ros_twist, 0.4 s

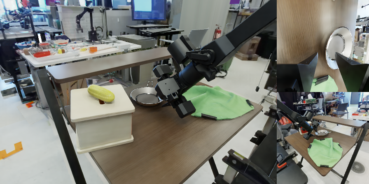R 561 43 38, 59 10 -80, 80 -5 59, 39. Camera 213 429 335, 69 -55 -46, -61 -79 3

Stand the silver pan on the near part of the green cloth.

twist: {linear: {x: 0.025, y: -0.002, z: -0.030}, angular: {x: 0.01, y: -0.01, z: -0.01}}
gripper: {position: 0.026}
